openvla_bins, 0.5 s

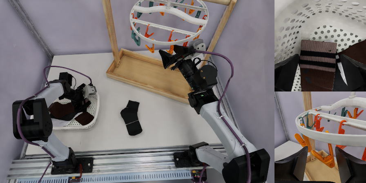R 124 -173 662, -52 -84 14, 84 -47 28, 56. L -317 72 966, 41 30 86, 38 80 -46, 85. Camera 888, -2 -52 -85

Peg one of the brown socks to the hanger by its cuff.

128 128 128 128 128 128 167 128 128 128 129 129 127 205
